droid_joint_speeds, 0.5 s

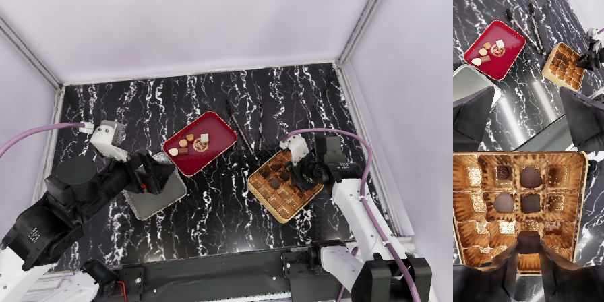R joints -2 68 41 -39 -19 -33, 241 -277 92, 41 31 -86, 59 -81 -1, 28. L joints -41 55 67 -35 -3 -26, 234 105 330, 74 -54 -40, -41 -83 37, 87. Camera -19 -45 915, 41 -3 -91, -9 -100 -1

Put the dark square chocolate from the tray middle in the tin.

[0.00, 0.01, -0.14, 0.15, 0.00, 0.00, 0.84, 0.00, 0.00, 0.00, 0.00, 0.00, 0.00, 0.00]
